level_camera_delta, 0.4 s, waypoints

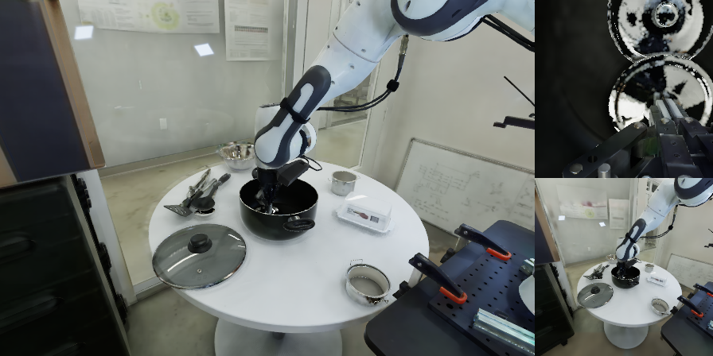R 12 491 734, 0 100 -1, -55 -1 -83, 2. Camera 520, 1 45 89, 100 -2 0

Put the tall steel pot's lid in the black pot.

R501500499500500500544
